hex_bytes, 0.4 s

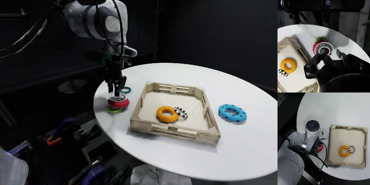R -116 308 507, -11 98 -16, -68 4 73, 47. Camera 361, 0 52 85, 100 0 0

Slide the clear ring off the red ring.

8018047FF8157F67F1F5D
